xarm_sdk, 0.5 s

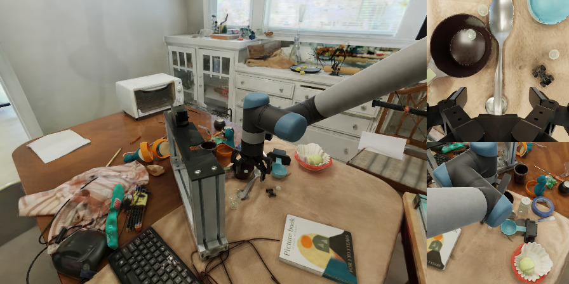R 665 63 63, -1 0 -100, -95 -30 1, 85. Camera 295 576 579, 63 -58 -51, -68 -73 -2
arm.set_servo_cartesian([665.1, 62.6, 62.8, 179.6, 0.2, -72.6])
arm.set_gripper_position(849)

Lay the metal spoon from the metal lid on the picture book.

arm.set_servo_cartesian([664.3, 64.2, 42.9, 179.8, 0.1, -74.6])
arm.set_gripper_position(315)
